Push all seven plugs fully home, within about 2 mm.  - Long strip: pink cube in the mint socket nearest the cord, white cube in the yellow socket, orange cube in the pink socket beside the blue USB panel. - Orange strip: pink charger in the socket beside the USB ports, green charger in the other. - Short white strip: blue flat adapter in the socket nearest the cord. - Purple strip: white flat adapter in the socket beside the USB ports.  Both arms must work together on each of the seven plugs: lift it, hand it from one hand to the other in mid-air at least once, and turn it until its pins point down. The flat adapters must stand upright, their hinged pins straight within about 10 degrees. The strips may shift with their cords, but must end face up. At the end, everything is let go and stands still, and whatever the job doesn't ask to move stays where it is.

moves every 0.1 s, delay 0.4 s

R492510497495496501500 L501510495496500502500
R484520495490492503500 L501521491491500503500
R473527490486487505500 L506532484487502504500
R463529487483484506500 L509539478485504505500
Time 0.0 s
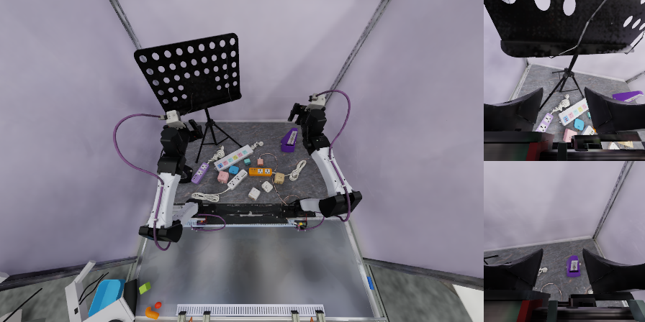C561 R579635398511507599599507489089 L439637373498512599598479505088

R458528485483481507500 L512541473484505506500
R456525484483481508500 L513542471484505506500
R457520484483481508500 L512541471484505507500
R456517484484481509500 L511543472483504507500
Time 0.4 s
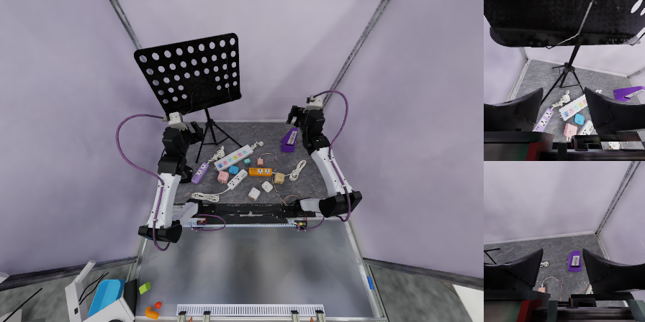C561 R575640396505516599599508494089 L440642371499520598598480505088

R455516484484481509495 L510543473483504507500
R456517483484481509495 L510544473483504507500
R456517483483481509500 L510544473483504506500
R456516483483481509500 L510542472484504506500
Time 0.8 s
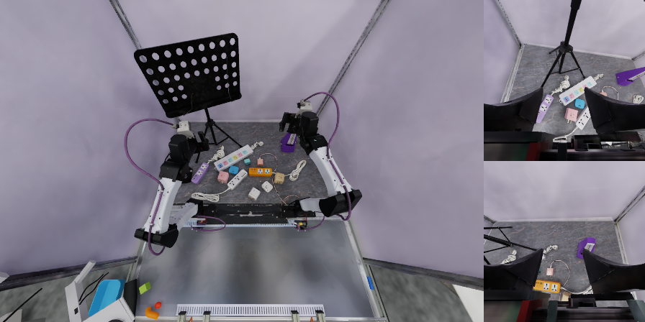C561 R564651392487534593599513509089 L446653363505534594599484500088

R456515483484481509500 L510541472484503505500
R456515482484481509500 L511541472484503505500
R457515482484480508500 L511541473484503505500
R457513482484480509500 L511541473484503505500
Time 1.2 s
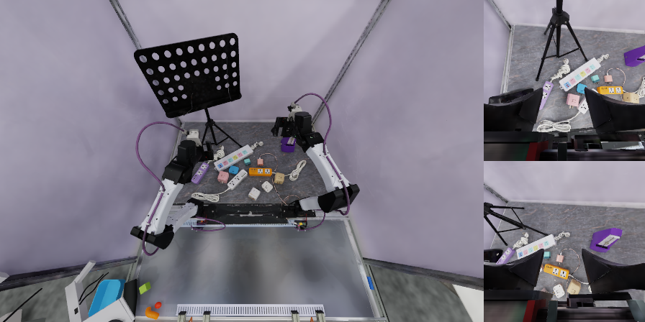C561 R552659388469549582595522522085 L451666355509550586599491495088

R457513482484480509500 L511541474484503505500
R457513481484481509500 L511540474484503505500
R468505485489486507500 L506528481488501503500
R468504485489485507500 L508529482488501503500
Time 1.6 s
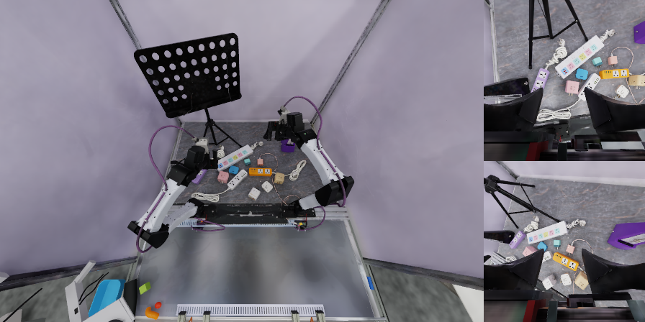C561 R541668383453560565588533533085 L456677347513563577599494488088

R467505485488485508500 L511531482488502503500
R462507486487483508500 L515536481487504503500
R463511486486483508500 L516536482488505504500
R469508486488486507500 L512529487490504503500
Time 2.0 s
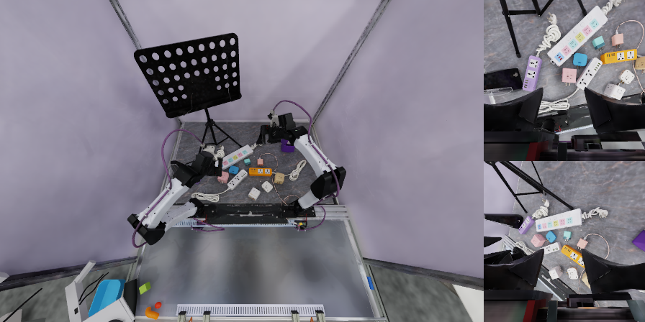C561 R530676379442567546581543540085 L461687340515573567598495482088

R476502489491488506500 L509524491493503502500
R480496491494491506500 L507520495495502501500
R482493494496492505500 L506517497497501501500
R484494494497492505500 L506514498497501500500
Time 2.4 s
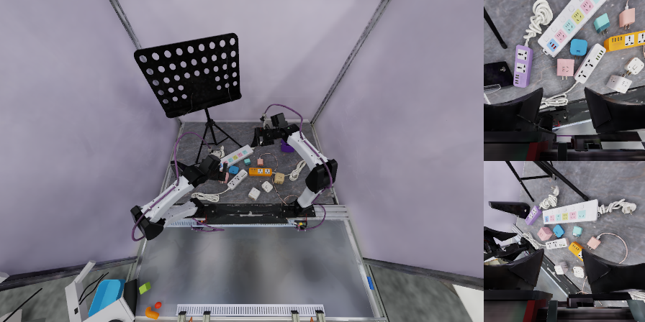C561 R521682376434569529573552543085 L465697335515581556597498478088

R486494495497493504500 L505512499497501500500
R489494496498494504500 L504509500
R490493497499495503500 L502509500498500500500
R490493497499495503500 L500510500498500501500
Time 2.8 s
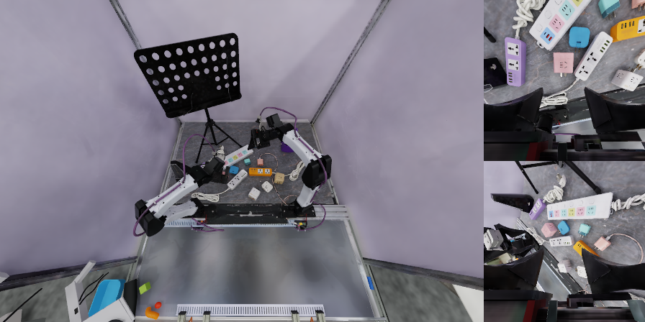C561 R517685374430569519569558544085 L466704333513585551597500475088

R489493498500495503500 L499511499498499502500
R490493498500495503500 L499510499
R492492498500496503500 L499507500
R493491499501496503500 L499504501
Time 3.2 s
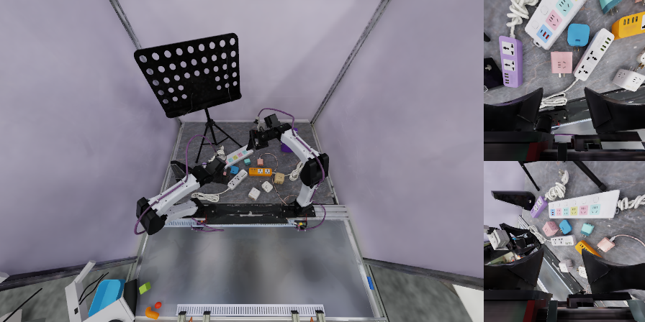C561 R515686374429569515568560543085 L467706333513586549597500474088

R494489499501496503500 L500502501
R494489498501496503500 L500502500
R494490498501496503500 L499502500
R495492498501497503500 L499502500
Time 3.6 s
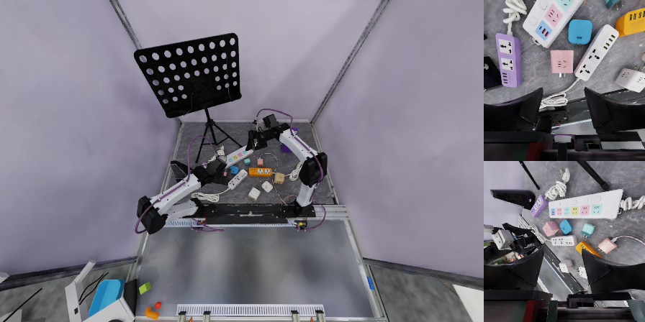C561 R514687374429569513567560543085 L467708333512587548597501474088

R497496497 L499502500
R499498498
hold
hold
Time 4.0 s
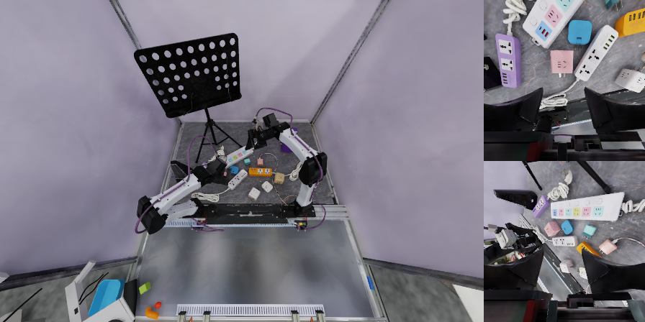C561 R513685374428568513565561545085 L467708333512587548597501474088

hold
hold
L503501504501501499500
L506503508502502498500
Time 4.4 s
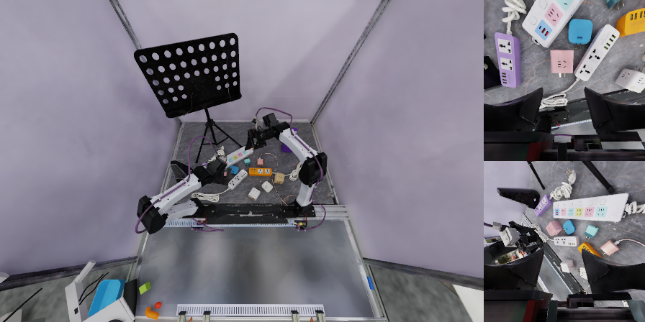C561 R512685373427567512564562546085 L467709332512587547597501475088

L507508510502502498500
L506512511502502498500
L504514512
L504514512501503499500
L505513513501503499500
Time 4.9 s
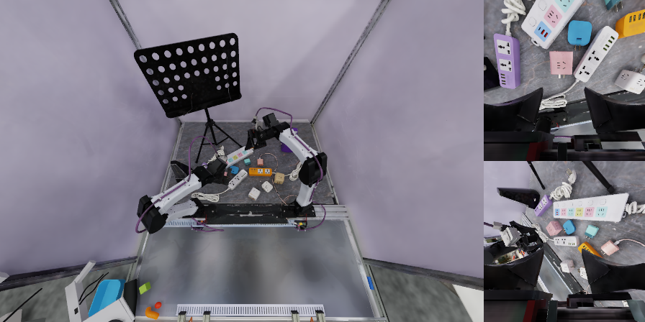C561 R512685373427567512564562546085 L468710334513587548597500475088

L506513513501504499500
L505513513501503498500
L505513513501503498500
L505513513502503498500
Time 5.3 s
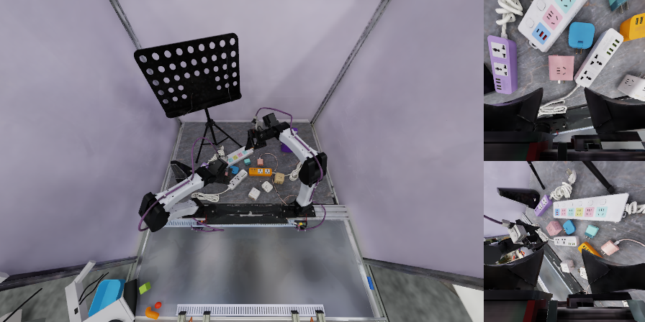C561 R512685373427567512564562546085 L468715336512587548597500476088

L506513513502504499500
L505513512502503499500
L505511511501503499500
L504508510501503498500
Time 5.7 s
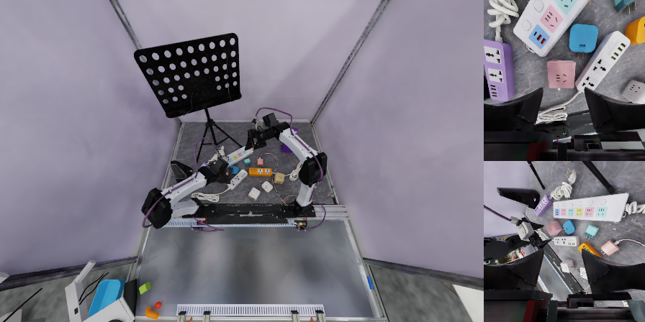C561 R512685373427567512564562546085 L469720339512587548597500475088

L503507508501502499500
L502506507
L501507505500502500500
L501505504
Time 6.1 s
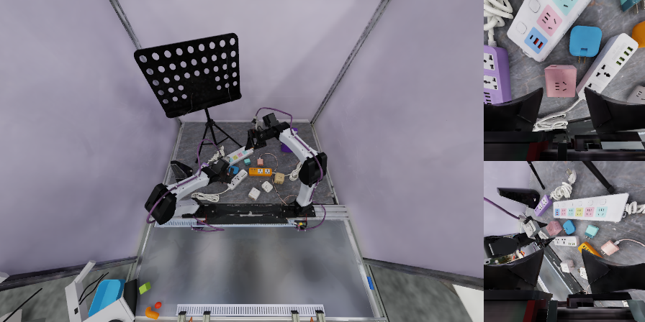C561 R512685373427567512564562546085 L470725341512587548597501475088

L499504503
L499504502499502500500
L498503501
L498503500
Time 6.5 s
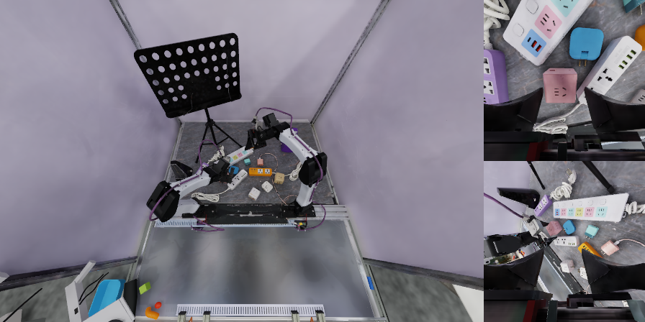C561 R512685373427567512564562546085 L470727342512587548597501475088

L499502500
hold
hold
hold
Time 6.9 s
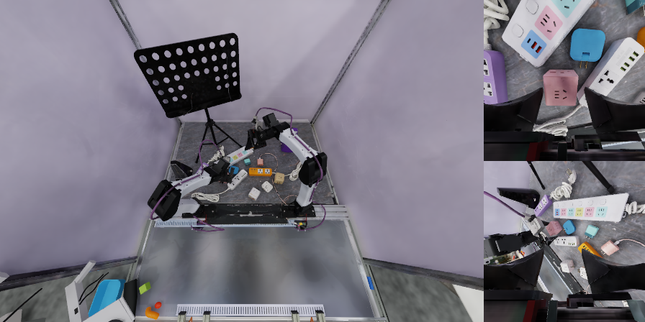C561 R512685373427567512564562546085 L470728343512587548597501476088

hold
hold
hold
hold
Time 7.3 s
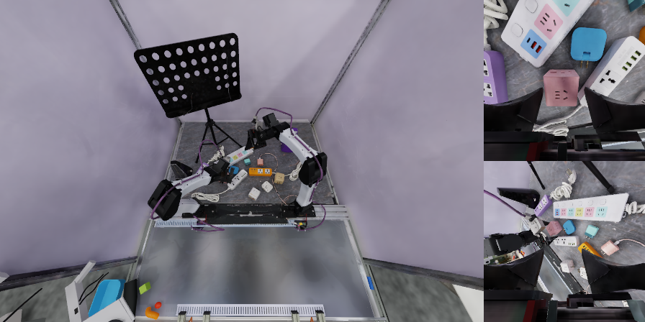C561 R512685373427567512564562546085 L470729343512587548597501475088

R503499498499499500500 L500500500500500500460
R506498495 L500500500500499500460
R508493499500500500500 L500499500500499500469
R508489502501501500500 L500499500500499500487
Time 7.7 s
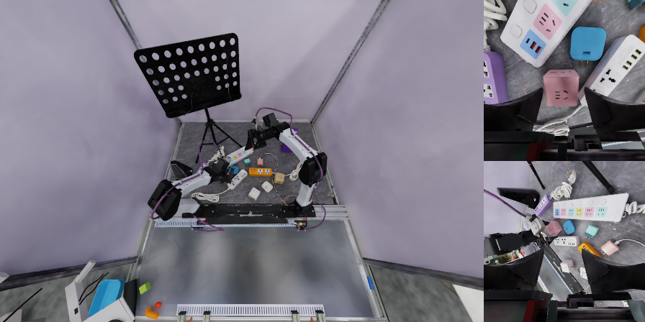C561 R512685373427567512564562546085 L470729343512587547596501473088

R504494502 L497501496498500501487
R499498502 L494503492496500503487
R496500501501499500500 L493495491496499503490
R495501500 L493486491495499504490
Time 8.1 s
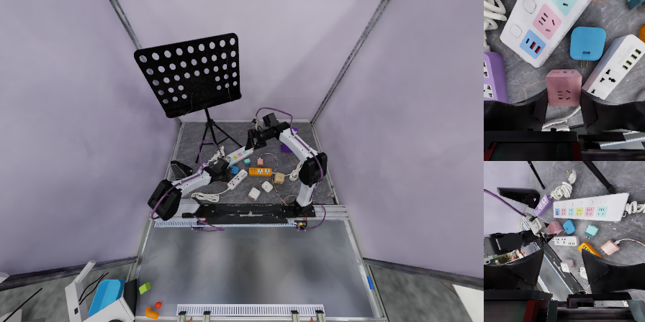C561 R512685373427567511564562546085 L470729343513587547596501473060

R497501501 L495473493496500503490
R497501501 L498461497499501501490
R497501501 L509452509506503496490
R498501501 L517448517510506492490
